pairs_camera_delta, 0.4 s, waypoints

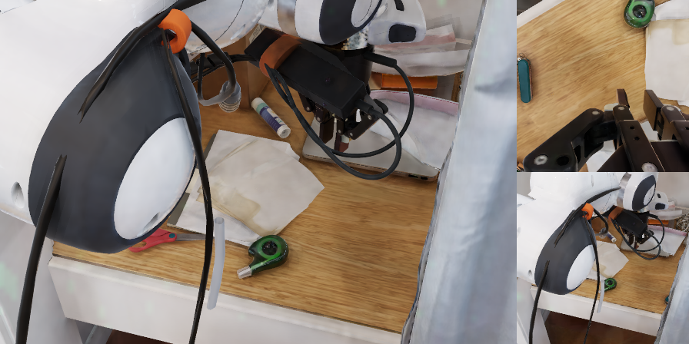R 98 -43 974, 1 70 71, -72 -49 49, 22. Camera 860, -1 -70 -71

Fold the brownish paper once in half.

position x=-21 y=+45 z=+152 rotation rx=-0.1 ry=-0.7 rz=-0.4 grip=-1
